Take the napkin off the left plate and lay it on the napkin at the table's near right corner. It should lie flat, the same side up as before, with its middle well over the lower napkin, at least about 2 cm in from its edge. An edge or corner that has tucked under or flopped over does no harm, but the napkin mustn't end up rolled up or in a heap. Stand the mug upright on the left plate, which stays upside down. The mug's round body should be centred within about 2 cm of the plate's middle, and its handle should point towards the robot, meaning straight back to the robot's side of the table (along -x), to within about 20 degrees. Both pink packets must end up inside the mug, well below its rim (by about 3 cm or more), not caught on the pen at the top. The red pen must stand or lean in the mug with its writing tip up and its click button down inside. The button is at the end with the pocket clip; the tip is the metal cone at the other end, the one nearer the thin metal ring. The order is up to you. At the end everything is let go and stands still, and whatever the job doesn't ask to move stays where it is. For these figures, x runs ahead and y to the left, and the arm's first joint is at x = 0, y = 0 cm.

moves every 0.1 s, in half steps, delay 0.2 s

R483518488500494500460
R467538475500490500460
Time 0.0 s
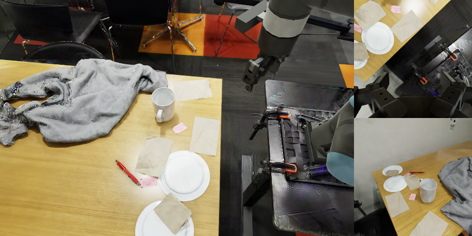C558 R554619351502600497575500566085

R440572452500470500460
R416604432500452500490
R398628418500432500460
R387644406502416500471
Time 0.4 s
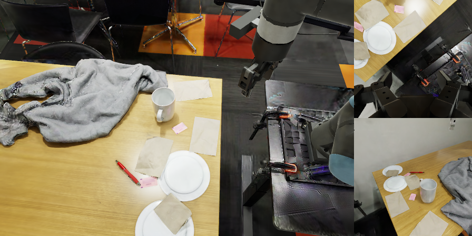C558 R549624348502600497570500572061

R382652402502404500485
R378656399502394502487
R378658397500388502493
R378660397500384502500
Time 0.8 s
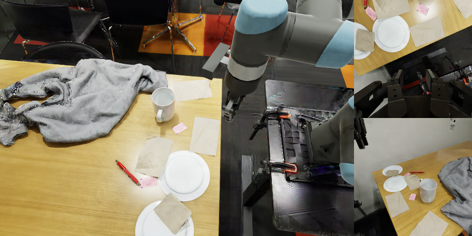C558 R534640337502600499540500591033

R378662397500382500500
R378662397500382502500
R378662399500384502500
R378660399500388502500
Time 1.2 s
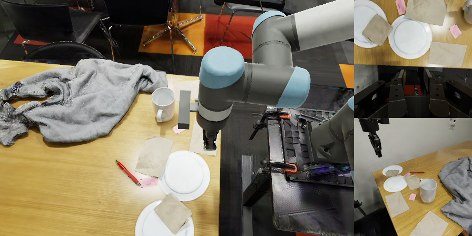C558 R519659325502600499493501600032

R378662399500394502500
R378662401500402502500
R387656406500420500500
R394648413500438500500
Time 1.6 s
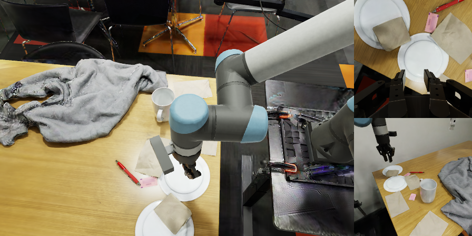C558 R502680312500600500445500584032

R416626430500460500500
R435606445500476500500
R459574462500486500500
R477548477500494500500
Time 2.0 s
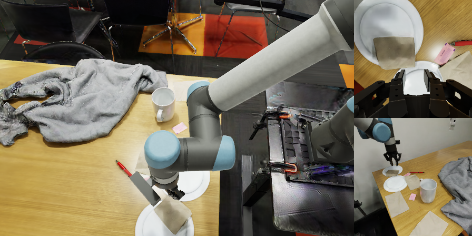C558 R492695304500600500430500571032

R488528486
R495514493
R499508496
R500504498
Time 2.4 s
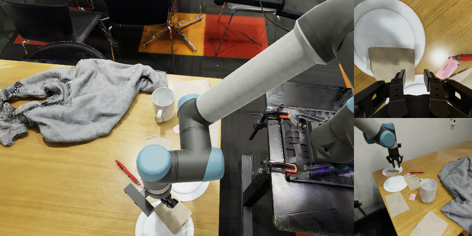C558 R489700301500600500428500570032

R502504498
hold
hold
hold
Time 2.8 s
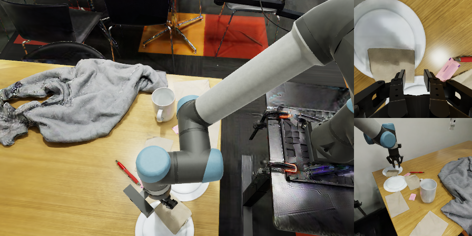C558 R488700301500600500428500569032

hold
R504518499
R508538497500502500500
R509554495
R511566495500504500500
R509562495
R506556497
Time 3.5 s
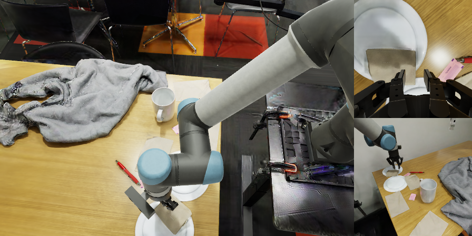C558 R489705300500600500429500570032

R504540499
R504528501
R502518500
R502510500
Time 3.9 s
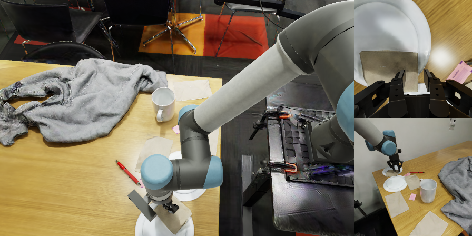C558 R490711300500600500429500571032

R502506500500500498468
R502504500500500498468
R502502500500500500468
hold
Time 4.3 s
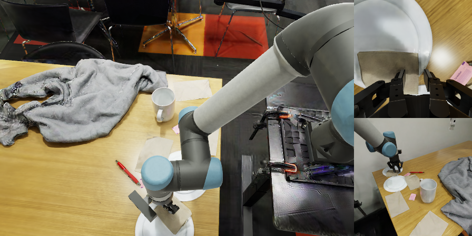C558 R490712300500600500429500571032

R500482500500500500478
R502464502500500500491
R507416511500500500491
R511370522500500500491
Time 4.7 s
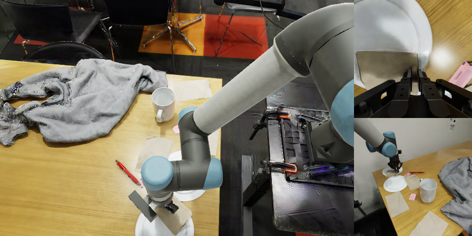C558 R490712300500600500429500571009

R525330552
R540304582
R562310623500488500491
R578322658500478500491
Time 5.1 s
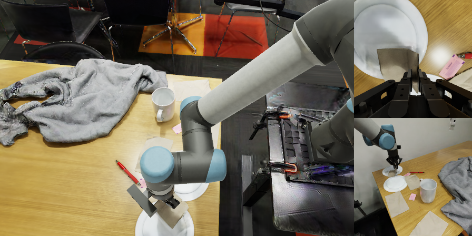C558 R492696303500600500429500571009

R594356688500464500491
R604384707500452500491
R612418723500444500491
R615442731500438500491
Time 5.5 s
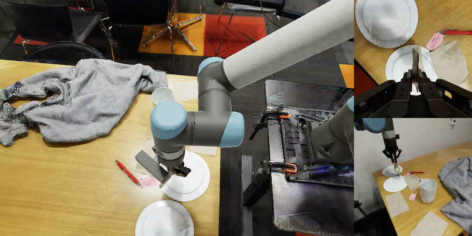C558 R501676323501600500422501563009

R618468737500432500491
R617484741500430500491
R617502741500428500491
R615514743500430502491
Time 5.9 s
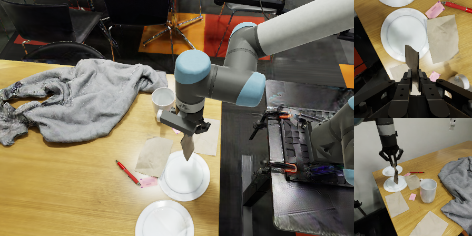C558 R514670351501600500408501540009

R611528743500432502491
R609538744502434502491
R603548744502440502491
R599556743502444500491
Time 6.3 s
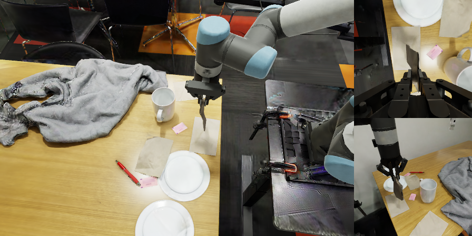C558 R527672380500600499401501512009

R585562729500460500491
R572566715500472500491
R541560675500484500491
R516554637500492500491
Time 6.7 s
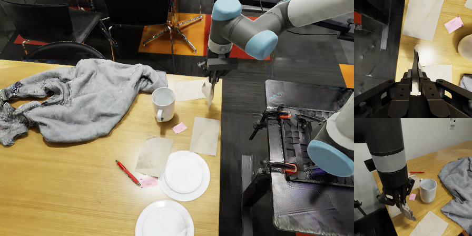C558 R538679408500600500400500491009

R476558588
R445564549
R407584520
R375602502
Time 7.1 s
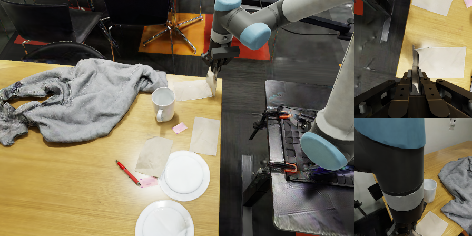C558 R538686423500600499401500487009

R366606492
R366604488
R375598485
R383590487
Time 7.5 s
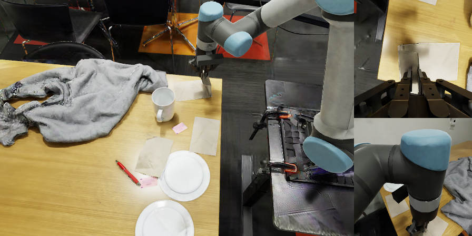C558 R524698423500600499401500487009

R403576489
R416564491
R442544494
R464526497
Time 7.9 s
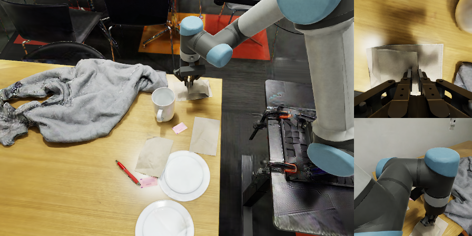C558 R510710421501600499401500487009

R480514499
R490504501
R494500501
R496498501
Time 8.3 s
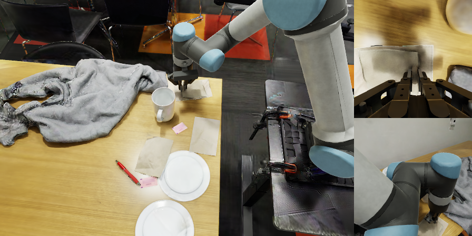C558 R507712421501600499401500487009

hold
hold
hold
hold
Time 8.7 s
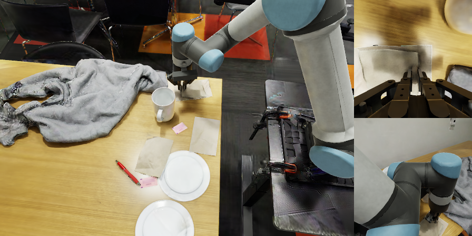C558 R507712421500600500401500487009

hold
R500500500500500500521
R500500500500500500521
R500478500500500500521
R500456500500500500521
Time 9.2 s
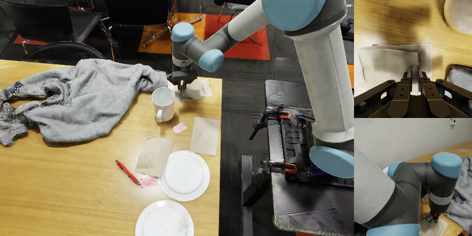C558 R507712421500600500401500487009

R499412492500500500516
R496374485
R489348460500500500506
R482332437500500500506
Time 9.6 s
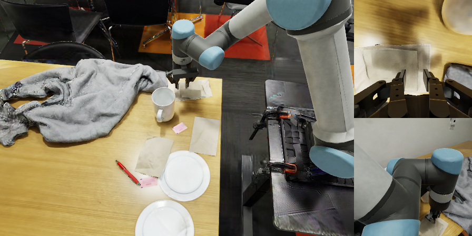C558 R506706421500600500401500487030

R472340406500500500506
R465350380500500500506
R463382368
R461410366
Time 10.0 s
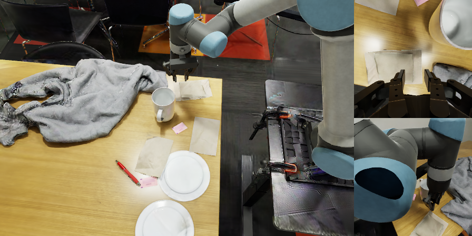C558 R504687413500600500401500487036

R469446385
R474474408
R484490437
R491498460
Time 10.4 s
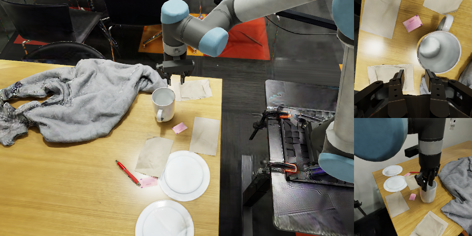C558 R499677398500600500401500487036

R497500477
R500500488
R501500494
hold
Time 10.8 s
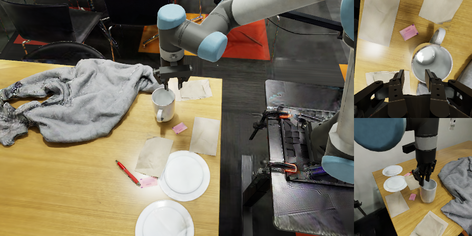C558 R498677393500600500401500487036

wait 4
R504522501
R506544499
R506564497
R506578497
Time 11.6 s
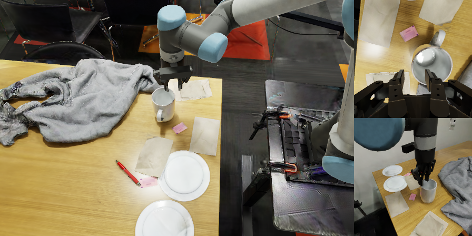C558 R498679393500600500401500487036

R506574497
R504568499
R504550499
R502536498
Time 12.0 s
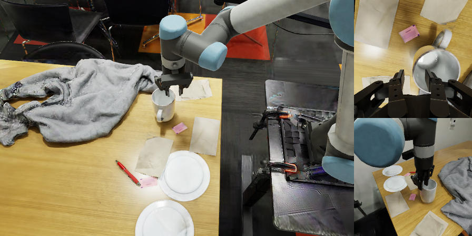C558 R499686392500600500401500487036

R502524500
R502516500
R500512500500500500464
R500508500500500500464
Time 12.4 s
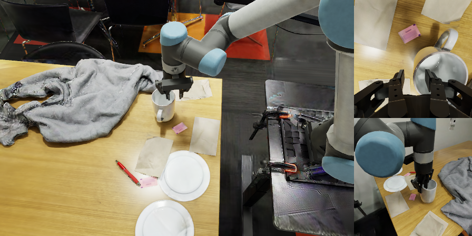C558 R499690392500600500401500487036

R500506500500500500464
R500504500
R499484490500500500474
R499462478500500500488
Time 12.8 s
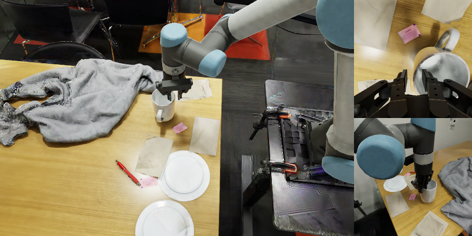C558 R499691392500600500401500487012

R494444437500490500493
R489428398500482500493
R486430359500460500493
R484434332500440500493
